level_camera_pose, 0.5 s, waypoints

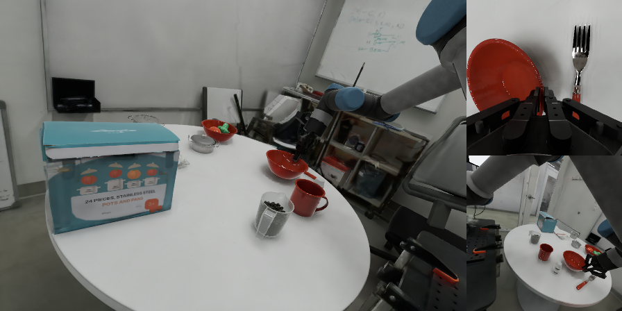R 344 337 852, -27 92 -27, 65 38 66, 5. Camera 402, 11 42 90, 97 -25 0
R586584463473592473565538566005

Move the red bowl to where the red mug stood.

R585586462473592473565538566000
